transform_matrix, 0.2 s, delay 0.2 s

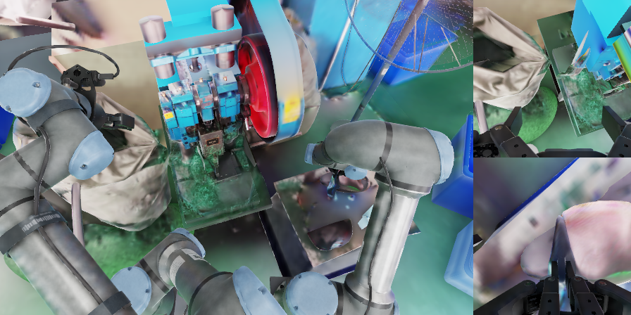R 549 -487 -96, 0 0 -100, -34 -94 0, 9. L 370 288 463, 48 -2 -88, 0 -100 3, 87. Camera -96 -47 1053, 54 1 -84, 2 -100 0
right matrix: 0.940 -0.342 -0.002 0.549 -0.342 -0.940 0.004 -0.487 -0.003 -0.003 -1.000 -0.096; gripper: 0.009
left matrix: 0.878 0.005 0.478 0.370 0.017 -1.000 -0.020 0.288 0.478 0.025 -0.878 0.463; gripper: 0.087

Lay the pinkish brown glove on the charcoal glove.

right matrix: 0.940 -0.341 -0.003 0.550 -0.341 -0.940 0.005 -0.485 -0.004 -0.003 -1.000 -0.102; gripper: 0.000
left gripper: 0.088
